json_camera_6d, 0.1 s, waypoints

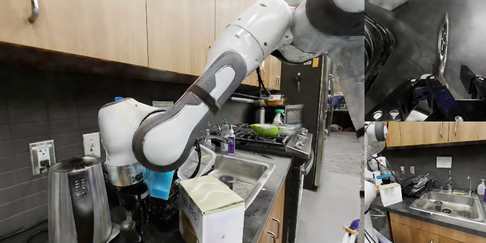R -102 292 451, 12 97 22, -10 23 -97, 36. Camera 401, -2 -99 -12
{"arm": {"position": [-0.102, 0.292, 0.451], "rotation": [0.988, -0.091, -0.124, -0.099, 0.234, -0.967], "gripper": 0.036}}

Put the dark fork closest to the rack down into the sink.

{"arm": {"position": [-0.100, 0.324, 0.460], "rotation": [0.988, -0.090, -0.129, -0.105, 0.233, -0.967], "gripper": 0.036}}
